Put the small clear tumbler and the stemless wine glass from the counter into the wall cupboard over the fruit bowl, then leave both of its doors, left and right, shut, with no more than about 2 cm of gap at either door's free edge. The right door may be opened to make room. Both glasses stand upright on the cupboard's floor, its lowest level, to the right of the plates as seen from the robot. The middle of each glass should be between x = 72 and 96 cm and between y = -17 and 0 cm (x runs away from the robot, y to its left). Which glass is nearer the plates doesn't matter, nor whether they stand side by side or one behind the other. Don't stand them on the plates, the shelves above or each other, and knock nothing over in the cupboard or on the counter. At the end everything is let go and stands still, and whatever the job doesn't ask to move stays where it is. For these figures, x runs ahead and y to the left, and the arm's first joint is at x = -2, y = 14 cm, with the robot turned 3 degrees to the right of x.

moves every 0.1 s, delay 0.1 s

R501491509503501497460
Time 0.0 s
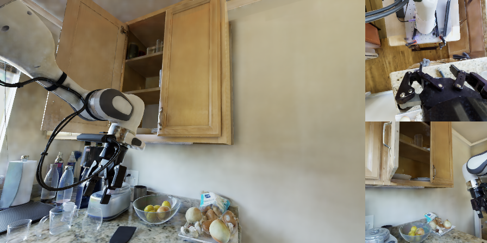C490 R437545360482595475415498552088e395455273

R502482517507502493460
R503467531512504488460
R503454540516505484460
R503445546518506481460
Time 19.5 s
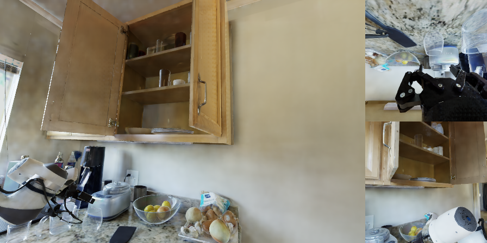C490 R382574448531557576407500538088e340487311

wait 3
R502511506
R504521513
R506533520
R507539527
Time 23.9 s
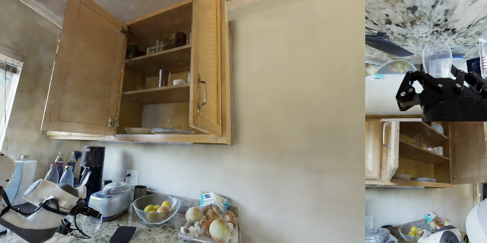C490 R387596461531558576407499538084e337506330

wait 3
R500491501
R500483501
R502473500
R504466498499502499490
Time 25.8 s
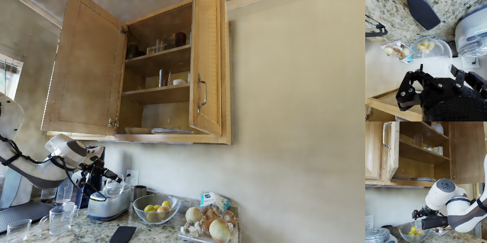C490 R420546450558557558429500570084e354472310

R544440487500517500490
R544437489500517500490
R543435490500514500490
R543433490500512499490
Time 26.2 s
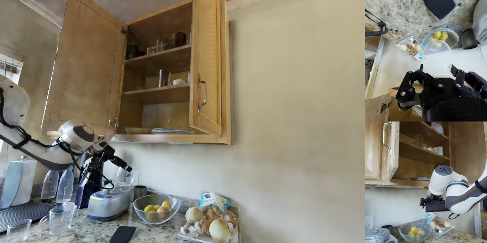C490 R436531444567558547442500582084e359467306

R543432490501507499490
R544432490501505500490
R544432489501501500490
R543433490500498500490
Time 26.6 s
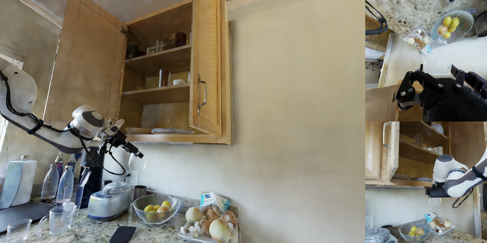C490 R451513440570558543448500585084e364464304

R542432490500495500490
R542432491500494500490
R542431491501493500490
R542430492501493500490
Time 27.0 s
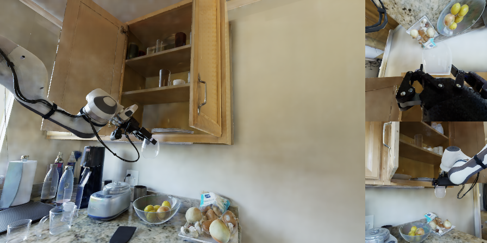C490 R466497435568558545444501583084e372459300

R542429492501492500490
R541428493501492500490
R541427493501492500490
R542426493501493499490
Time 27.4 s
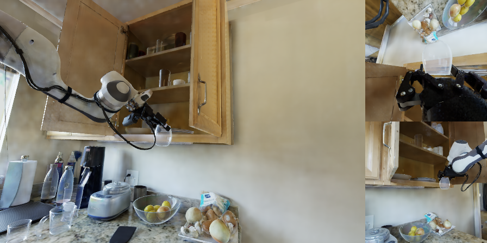C490 R481480430564558550438500579084e381455297

R542425493501492499490
R542424493501492499490
R527440498501494500490
R513455503501496499490
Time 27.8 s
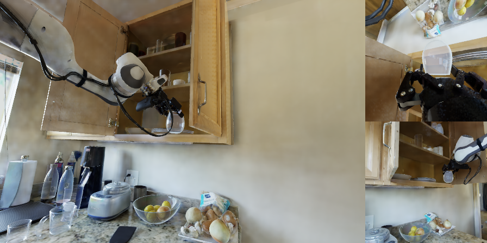C490 R496465425561559554434501575084e389453296

R500470507502498499490
R493476507
R492477504
R493475501
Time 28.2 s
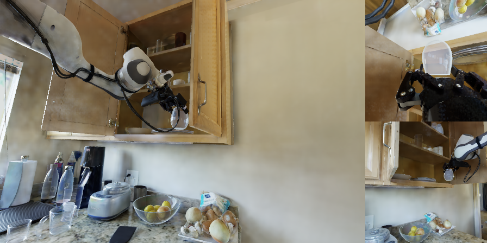C490 R497463427560559555432501573084e393453297

R494478500
R496485499
R498493498
R499499498
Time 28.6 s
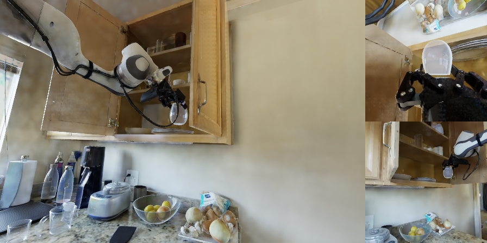C490 R496457428560557556432500573084e393453297

R500502498
R500503498
R500503498
R500503498
R500503498
R500502498
hold
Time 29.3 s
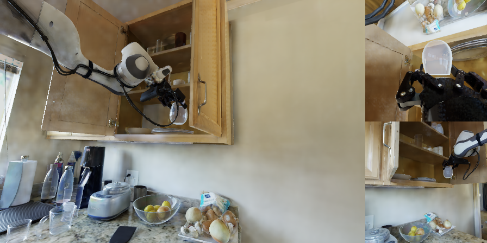C490 R496457427560558556432500573084e393453297

hold
hold
hold
hold
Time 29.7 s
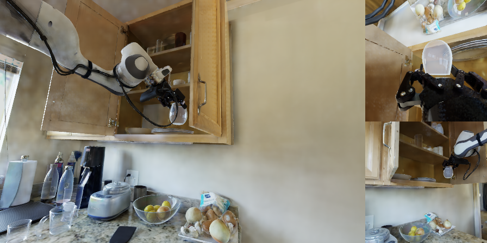C490 R495458427560558555432500574084e393453297

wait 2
R511501509
R520502518
R530503529
R538503539
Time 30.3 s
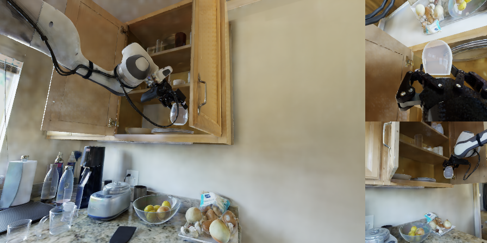C490 R498459428560558555433500574084e395453299

R540501543
R542500546
R542499546
R540498545
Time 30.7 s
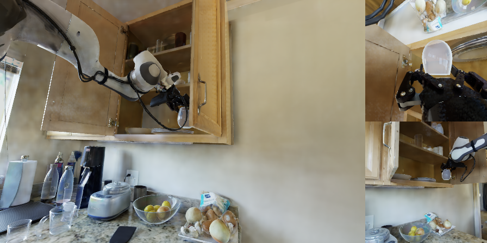C490 R508461437561558554433501574084e406453305

R541498545
R542498545
R540499543
R540501544
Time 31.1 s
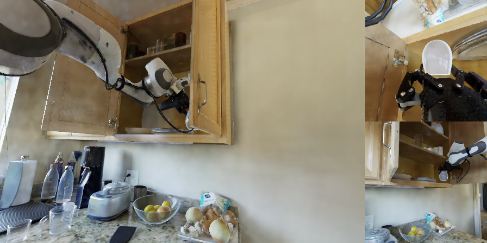C490 R519462446561557555433501574084e419456313

R540502546
R536502543
R536504542
R534505539
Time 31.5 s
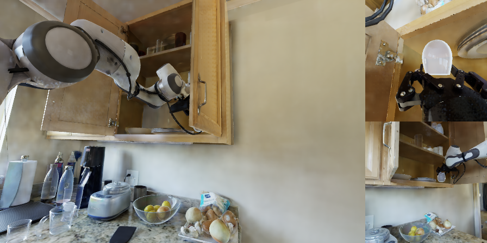C490 R528463455560557556432500573084e431462322

R531505535
R527506531
R522506527
R519505523
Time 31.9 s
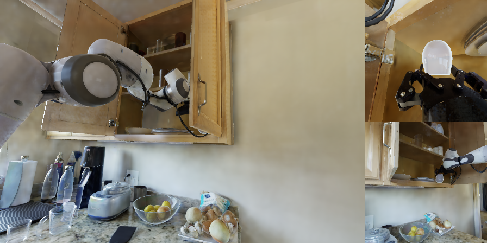C490 R536465462560557556433498574084e439469330

R515505519
R513504516498499498490
R510506513497499498490
R508507511497499498490
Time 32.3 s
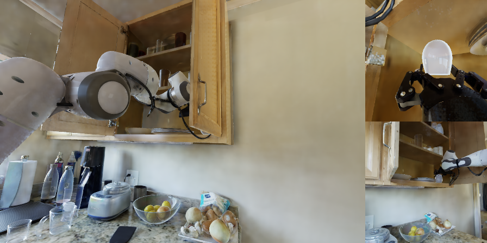C490 R539466466559557557433497574084e442474334

R507509510497499498490
R506510510497499498490
R505509508497499497490
R504507507497499497490
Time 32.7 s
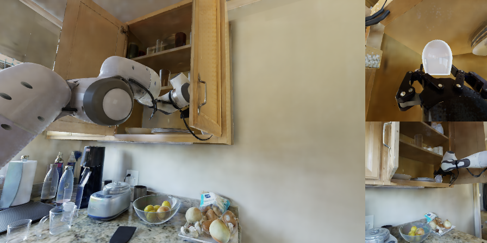C490 R540468467559558557432497574084e444476336

R503504506497499497490
R502504506497499497490
R502504506498500497490
R502504506498500497490
R502503506
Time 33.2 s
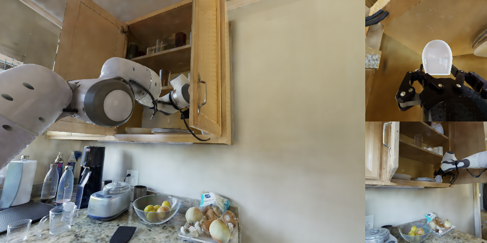C490 R540468467560557556432499574084e444477337

R502503505
R502503503
R501503500
R501503499
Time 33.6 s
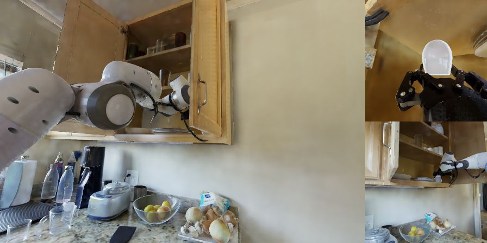C490 R541468469561556556432500573084e444478338

R500503498
R500503498
R500503498
R500503498
R500503498
R500503498
R500503499
R500503499
R500503499499500501514
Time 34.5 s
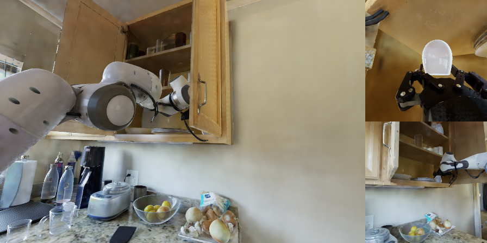C490 R541468469561557556432500574084e444478338

R500503499
R499503499
hold
R498495502
